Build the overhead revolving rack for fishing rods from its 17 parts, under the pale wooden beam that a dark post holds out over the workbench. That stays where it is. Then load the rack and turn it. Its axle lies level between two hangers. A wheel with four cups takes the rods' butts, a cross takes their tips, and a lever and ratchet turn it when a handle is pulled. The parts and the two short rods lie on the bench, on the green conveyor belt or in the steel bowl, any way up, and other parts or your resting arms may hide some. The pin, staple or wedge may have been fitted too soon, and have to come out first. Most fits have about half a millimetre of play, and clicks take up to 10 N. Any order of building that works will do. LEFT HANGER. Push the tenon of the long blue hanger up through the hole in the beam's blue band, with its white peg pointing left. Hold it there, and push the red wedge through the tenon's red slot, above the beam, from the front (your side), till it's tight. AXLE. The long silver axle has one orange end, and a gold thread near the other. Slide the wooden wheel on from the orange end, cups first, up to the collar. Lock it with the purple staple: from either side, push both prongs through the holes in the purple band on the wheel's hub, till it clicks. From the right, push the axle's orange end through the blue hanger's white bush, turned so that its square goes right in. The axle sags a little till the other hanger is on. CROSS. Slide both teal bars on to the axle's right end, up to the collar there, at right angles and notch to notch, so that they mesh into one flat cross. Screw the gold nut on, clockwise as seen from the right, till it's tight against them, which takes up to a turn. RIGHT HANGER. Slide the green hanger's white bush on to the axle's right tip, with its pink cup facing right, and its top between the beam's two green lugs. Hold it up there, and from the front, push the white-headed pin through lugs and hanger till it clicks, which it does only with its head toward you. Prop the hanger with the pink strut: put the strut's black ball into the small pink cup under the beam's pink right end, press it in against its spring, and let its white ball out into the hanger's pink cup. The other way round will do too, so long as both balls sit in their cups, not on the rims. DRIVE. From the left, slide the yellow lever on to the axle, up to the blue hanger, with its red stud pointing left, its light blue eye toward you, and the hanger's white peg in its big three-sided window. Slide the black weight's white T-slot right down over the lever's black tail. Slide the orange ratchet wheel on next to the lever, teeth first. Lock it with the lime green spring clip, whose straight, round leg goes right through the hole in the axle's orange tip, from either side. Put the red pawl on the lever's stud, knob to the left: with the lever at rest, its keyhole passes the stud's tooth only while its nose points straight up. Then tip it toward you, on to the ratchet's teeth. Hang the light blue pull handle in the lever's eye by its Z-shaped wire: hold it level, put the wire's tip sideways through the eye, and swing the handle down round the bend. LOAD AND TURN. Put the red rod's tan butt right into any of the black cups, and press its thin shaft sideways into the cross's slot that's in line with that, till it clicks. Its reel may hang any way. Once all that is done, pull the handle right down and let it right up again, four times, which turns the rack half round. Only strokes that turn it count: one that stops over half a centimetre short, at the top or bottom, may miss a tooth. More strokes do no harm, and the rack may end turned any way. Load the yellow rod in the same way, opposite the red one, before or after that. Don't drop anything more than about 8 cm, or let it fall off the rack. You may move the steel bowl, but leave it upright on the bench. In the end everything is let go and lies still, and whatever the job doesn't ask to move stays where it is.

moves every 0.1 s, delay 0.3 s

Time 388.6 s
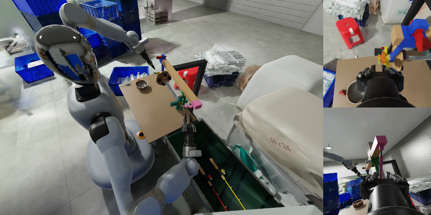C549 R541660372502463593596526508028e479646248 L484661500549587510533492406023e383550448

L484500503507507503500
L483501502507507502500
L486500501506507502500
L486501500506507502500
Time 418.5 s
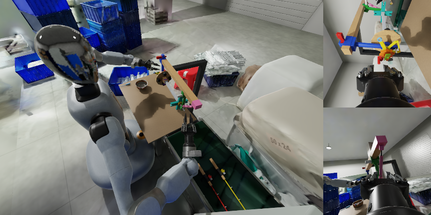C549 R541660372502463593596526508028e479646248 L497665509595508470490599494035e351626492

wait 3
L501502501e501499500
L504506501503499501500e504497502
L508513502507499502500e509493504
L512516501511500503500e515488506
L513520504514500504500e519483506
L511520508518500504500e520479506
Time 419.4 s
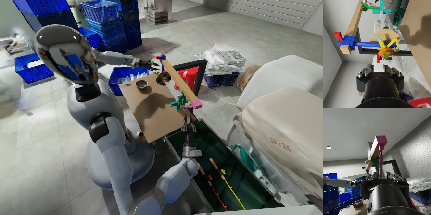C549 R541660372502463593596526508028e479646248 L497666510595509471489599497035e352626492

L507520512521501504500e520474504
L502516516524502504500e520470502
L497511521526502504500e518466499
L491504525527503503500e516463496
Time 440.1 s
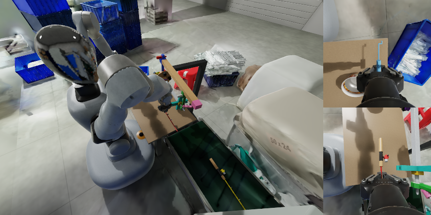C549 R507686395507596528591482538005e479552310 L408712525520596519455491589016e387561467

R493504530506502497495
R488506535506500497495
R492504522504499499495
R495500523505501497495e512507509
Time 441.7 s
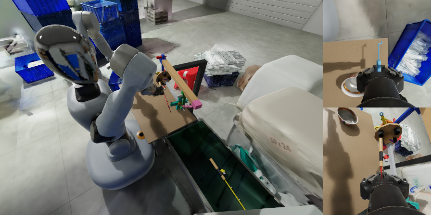C549 R505674430541575551579443520005e483553328 L408712525520596519455491589016e387561467

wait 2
L508495498497495494490
L516491497494491489490
L515491499494491489490
L513492499495493491490
L512492499496494492490
L510494499497495494490
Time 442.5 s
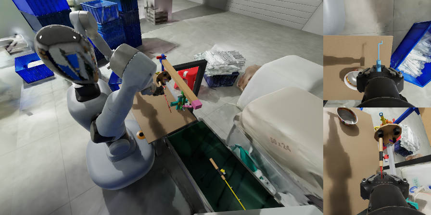C549 R506674430542575551579442520005e482553328 L412710524528595516448501585016e383561467

L513492498496493491490
L519489496494490487490
L521488496493489486490
L522488496492490486490
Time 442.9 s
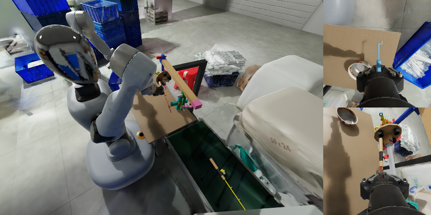C549 R506674430542575551579442520005e482553328 L417707523537592513441512580016e378561466

L521488496492490486490
L521487497493489486490
L521487496493489486490
L521488494492490486490
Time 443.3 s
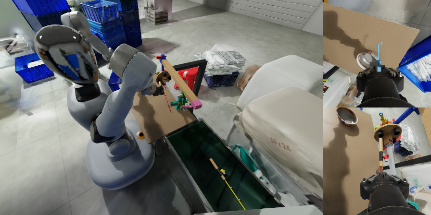C549 R506674430542575551579442520005e482553328 L426702521553584511434532568016e370563466

L521488494492490486490
L521488494492490486490
L522488494492490485490
L522488495492490485490
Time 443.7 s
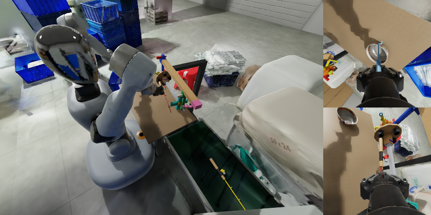C549 R506674430542575551579442520005e482553328 L435696520567573512433552553016e363565467

L521488494492490486490
L521487494492490486490
L522487494491491486490
L522487494491491486490
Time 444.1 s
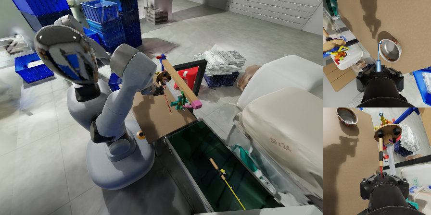C549 R506674430542575551579442520005e482553328 L442691519578561515438569539016e357569468

L522487495492490486490
L522487494492490486490
L522487493491491485490
L521487493491491485490
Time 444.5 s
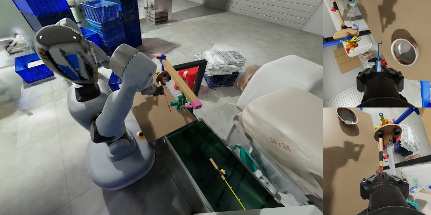C549 R506674430542575551579442520005e482553328 L452684518587545522451585519016e351574470

L521487494492490486490
L522486493492490486490
L523485492491491485490
L523484493491491485490
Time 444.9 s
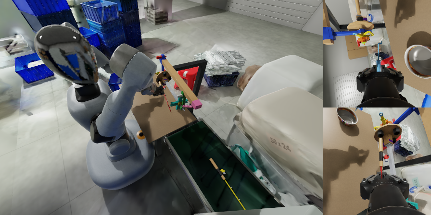C549 R506674430542575551579442520005e482553328 L460679517590530531468595502016e346582473

L522484494491491486490
L522484493491492486490
L520485494492492486490
L517486495493492487490
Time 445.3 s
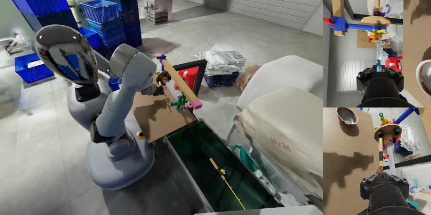C549 R506674430542575551579442520005e482553328 L468673516589516542488598487016e342593478

L510492496496496493490
L505496497
hold
hold
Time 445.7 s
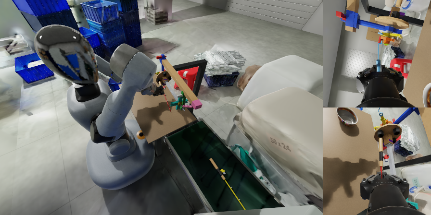C549 R506674430542575551579442520005e482553328 L474668514586506551507597477016e341606483

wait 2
L501500498
L501500496
L502499494
L501499496
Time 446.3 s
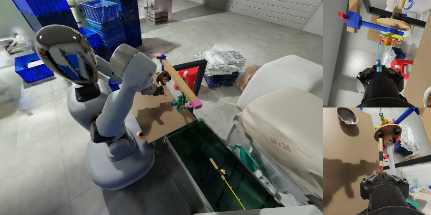C549 R506674430542575551579442520005e482553328 L475667514586505551508597476016e341607483

L501499496500500498490
L502499496
L502501494
L501501496
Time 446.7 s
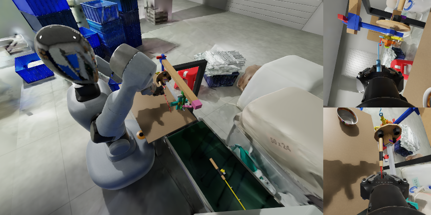C549 R506674430542575551579442520005e482553328 L475667513586505552509597477016e341608483

L501500496
L501500497
L501500496
L502499496
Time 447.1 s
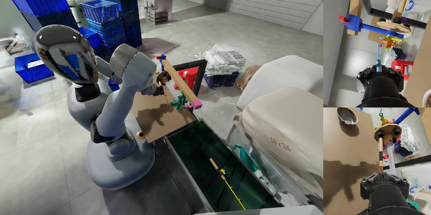C549 R506674430542575551579442520005e482553328 L476667512585504552510597477016e341609484

L502499496
L502499496
L501500496
L501500496
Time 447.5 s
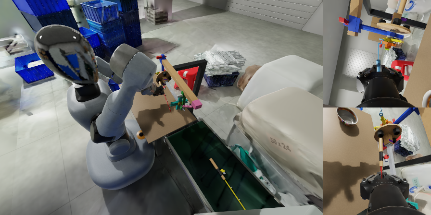C549 R506674430542575551579442520005e482553328 L476666511585504552510597477016e341610484

L501500497
L501499497
L501499497
L501500497
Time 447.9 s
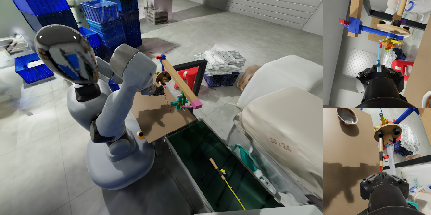C549 R506674430542575551579442520005e482553328 L476666510586504552510597477016e341610484

L501500498
hold
hold
hold
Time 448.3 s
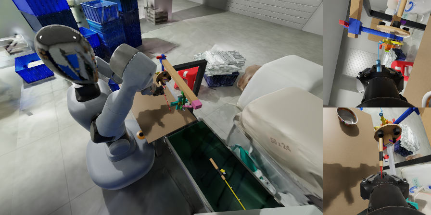C549 R506674430542575551579442520005e482553328 L477666509586504552510597477016e341610484

L501504498495500497490
L502508496489501495490
L501512496487501495490
L501511497488500495490
L501511497487499495490
L501510496487500495490
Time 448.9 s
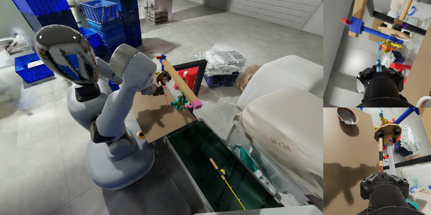C549 R506674430542575551579442520005e482553328 L477668507586505550514593467016e342612485

L502509495487500495490
L502510495487500496490
L502509494487500495490
L502509493487500495490
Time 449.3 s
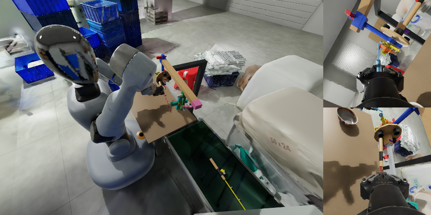C549 R506674430542575551579442520005e482553328 L478672506587508550521584450016e342614485

L503509493487500495490
L503508492488500495490
L503508492488500495490
L503508492487501495490
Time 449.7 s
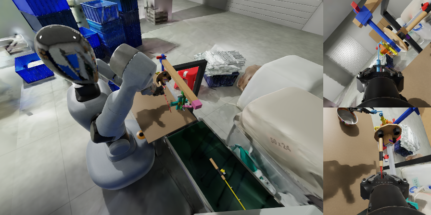C549 R506674430542575551579442520005e482553328 L479676504587511548527571435016e342616486

L503507491487501495490
L503506491487500495490
L504506491487500495490
L504506490488500496490
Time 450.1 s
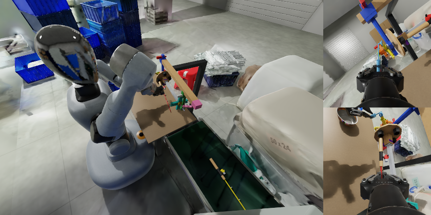C549 R506674430542575551579442520005e482553328 L480679501588513545531556423016e342619487

L502503494493500498490
L502502494493501497490
L502503494491501496490
L502503494492500497490
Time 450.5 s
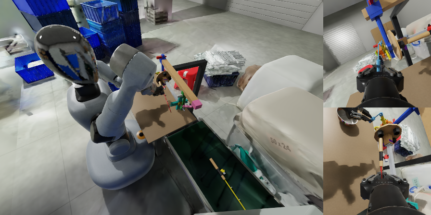C549 R506674430542575551579442520005e482553328 L481682498589516543535540415016e343621487

L502503494493500497490
L503502494493500497490
L502502495493500497490
L502502495494500498490
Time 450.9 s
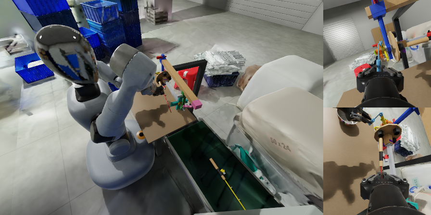C549 R506674430542575551579442520005e482553328 L482683495590516541536529411016e343621487

L502502495494500498490
L502501494494500498490
L502501495494500498490
L502500495494501497490
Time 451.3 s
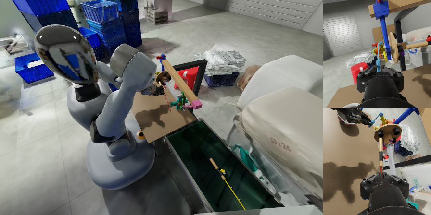C549 R506674430542575551579442520005e482553328 L483684493590517540537519409016e343623488

L502500496496501497490
L501501497496500498490
L501502496494500498490
L502502495494500498490
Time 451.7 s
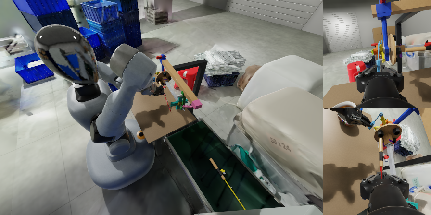C549 R506674430542575551579442520005e482553328 L483684491591517538537510408016e343623488

L502501495494500498490
L501501496495500498490
hold
hold
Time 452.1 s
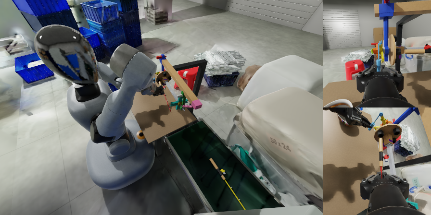C549 R506674430542575551579442520005e482553328 L484685490591517537537502407016e344624488

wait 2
R500500503
R500500505500499501495
R499501506e510506498
R500501505500499501495e511507498
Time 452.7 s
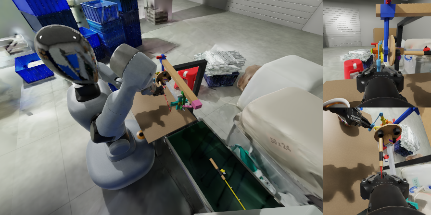C549 R506674431542575551579442520005e483553328 L484685489592517536537499407016e344625488

R499500507
R499500506500499501495
R499501504
R499501503
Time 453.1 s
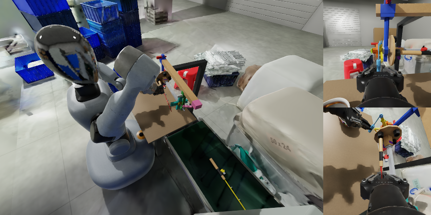C549 R506674433541575552579443521005e485555328 L484685489592517536537498407016e344625488

R498501503
R498501503e505503500
R498502502e506504500
R499501502
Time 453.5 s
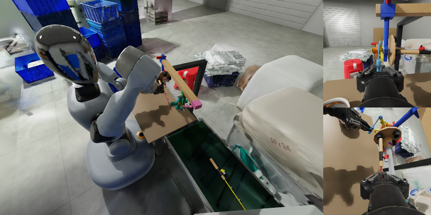C549 R506673434540575552579443522005e486555329 L484685489592517536537498407016e344625488

R500500502
R500500503
R499500504
R498501505
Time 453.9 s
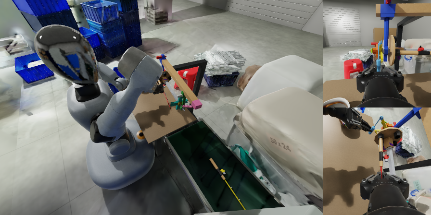C549 R505674435540576552579443522005e487556330 L484685489592517536537498407016e344625488

R498501506
R498501506
R498501506
R498501506
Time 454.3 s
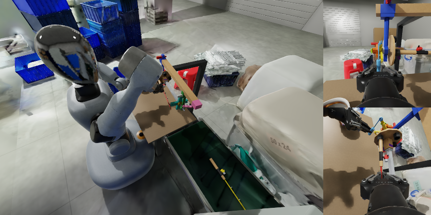C549 R505674437539576552579443522005e487556331 L484685489592517536537498407016e344625488

R498500504
R499500503
R499501503e505503500
R499501503e505504500
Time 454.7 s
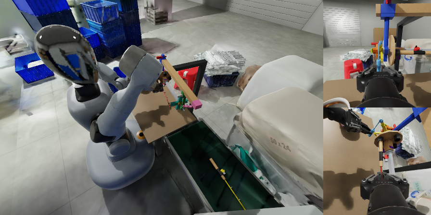C549 R504674439539576552579443522005e487556333 L484685489592517536537498407016e344625488

R499501503
R499500503
R500500500
hold
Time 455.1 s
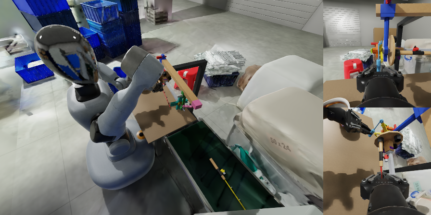C549 R504674440540576552579443522005e488557334 L484685489592517536537498407016e344625488

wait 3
R501500501500498500495
R503500501500497500495
R504501501501497501495
R505500501501496501495
R504500501500497501495
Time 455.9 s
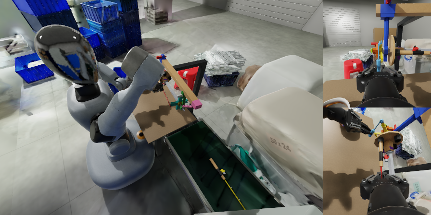C549 R504674440539576553579443523005e488557333 L484685489592517536537498407016e344625488

R503500501500498500495
R503500501
R503501501500498500495
R504501501
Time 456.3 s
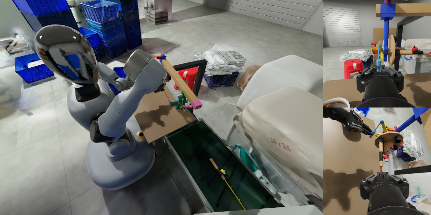C549 R506674441536576555578444527005e490558331 L484685489592517536537498407016e344625488

R504500501500498500495
R505499502501498500496
R505499502501498500495
R505499502500498499495
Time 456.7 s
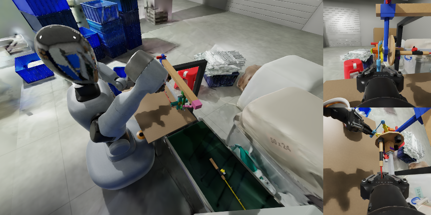C549 R506675441534576556578444529005e491559330 L484685489592517536537498407016e344625488

R505498502500498499495
R504498501
R503499500
R502499501
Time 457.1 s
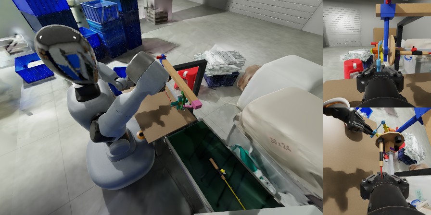C549 R507675441532576557577444531005e492559329 L484685489592517536537498407016e344625488

R502499501
R502499500
R502499500
hold
hold
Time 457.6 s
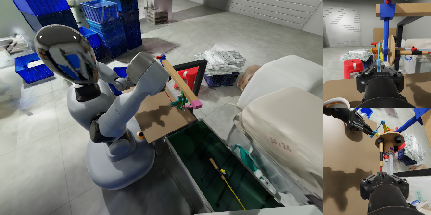C549 R507674441532576557577444531005e492559329 L484685489592517536537498407016e344625488

hold
R501500500500500500517
R501500500500500500518
R501500500500500500514
R499502499
R498502499
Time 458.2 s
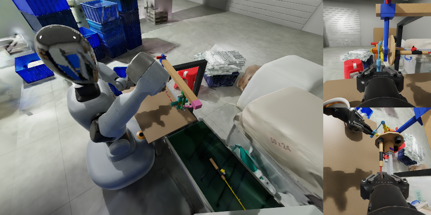C549 R508674441532575557576444531012e492559328 L484685489592517536537498407016e344625488

R498502499
hold
R497498497
R495494495
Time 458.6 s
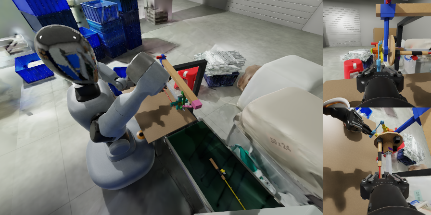C549 R508674442532575557576443531021e492559328 L484685489592517536537498407016e344625488

R495491493
R495490494
R490480486
R486469478
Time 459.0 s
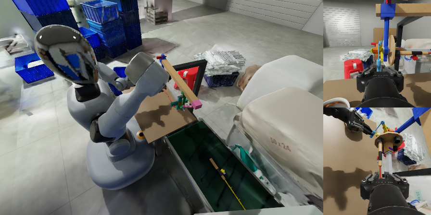C549 R507673440532575557576444531021e491559326 L484685489592517536537498407016e344625488

R490476486e476485478
R496490496e484490495
R500500498
hold
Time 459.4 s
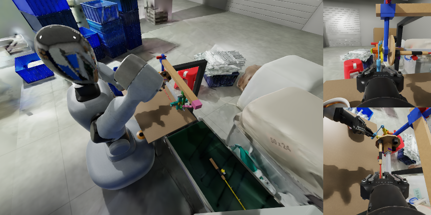C549 R504665434532576557577444531021e486556318 L484685489592517536537498407016e344625488

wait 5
L498505499
L496511499500501500490
L494515499
L494515500500501501490
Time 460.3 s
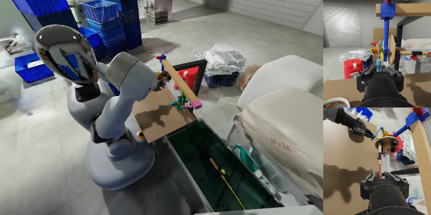C549 R503664434532575557576444531021e483553317 L484685489592517536537498407016e344625488

L496515500
L498516501
L498517501
L498517501
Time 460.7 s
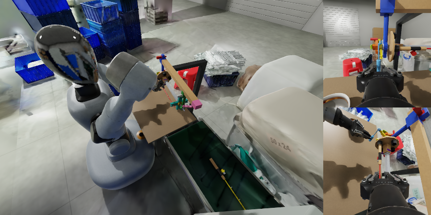C549 R503664434532575557576444531021e483553317 L482690488592517535536498407016e344626488

L498517501
L499512501
L500512502
L502513502
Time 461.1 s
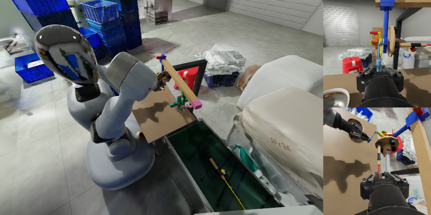C549 R503664434532575557576444531021e483553317 L482696488592517535535498406016e345630489

L503516503
L503516503
L502511502
L503511502
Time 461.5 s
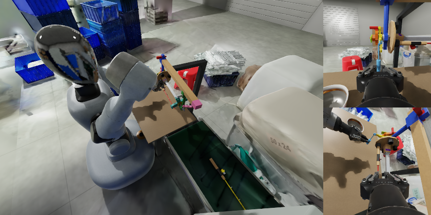C549 R503664434532575557576444531021e483553317 L483700488592517535535498407016e346634489

L505512503
L504510503
L501504502
L499503502
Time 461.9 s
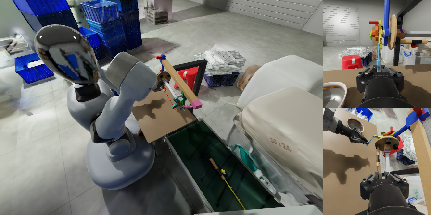C549 R503664434532575557576444531021e483553317 L484705489592517535536498407016e347639489

L494492500
L488481498
L490467497
L495459497
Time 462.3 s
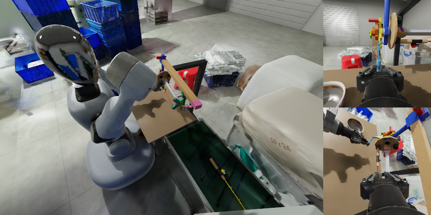C549 R503664434532575557576444531021e483553317 L485705489592517535536498407015e347639489

L503460499
L508466500
L507476502
L506482502
